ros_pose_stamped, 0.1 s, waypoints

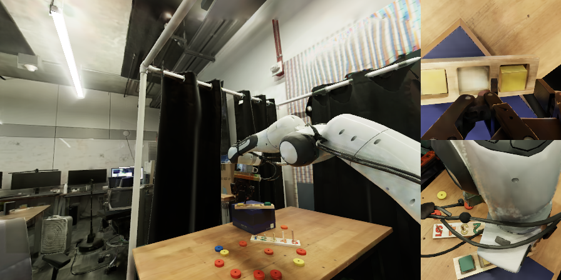R 798 -67 160, 16 11 -98, 53 83 18, 44. Camera -62 505 381, 90 -42 14, -41 -91 -5
pose: {position: {x: 0.7978, y: -0.0668, z: 0.1599}, orientation: {x: 0.284, y: 0.954, z: 0.077, w: 0.063}}
gripper: {position: 0.0443}

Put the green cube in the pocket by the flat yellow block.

pose: {position: {x: 0.7774, y: -0.0427, z: 0.2006}, orientation: {x: 0.286, y: 0.953, z: 0.075, w: 0.059}}
